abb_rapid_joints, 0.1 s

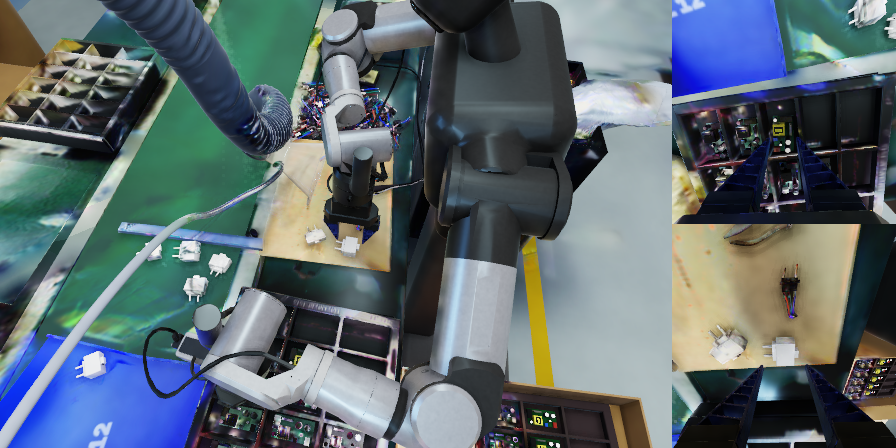R joints -82 -19 84 -110 -66 78 111, 198 73 63, 0 4 -100, -100 0 0, 61. L joints -5 65 7 -104 64 86 85, 342 440 107, 24 -3 -97, -13 -99 0, 41. Camera 141 579 916, 10 -53 -84, -98 -19 0
T_ROB_R: MoveAbsJ [-81.8,-19.4,83.5,-109.6,-65.5,78.1,110.7], vmax, fine, tool0;
T_ROB_R: g_MoveTo 61.4;
T_ROB_L: MoveAbsJ [-5.2,64.5,7.4,-104.1,64.0,85.8,85.4], vmax, fine, tool0;
T_ROB_L: g_MoveTo 41.1;

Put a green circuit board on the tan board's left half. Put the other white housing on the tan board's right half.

T_ROB_R: MoveAbsJ [-80.2,-18.4,85.4,-107.6,-63.5,76.6,110.7], vmax, fine, tool0;
T_ROB_R: g_MoveTo 61.9;
T_ROB_L: MoveAbsJ [-5.0,63.1,5.8,-101.9,62.5,83.6,87.0], vmax, fine, tool0;
T_ROB_L: g_MoveTo 41.3;
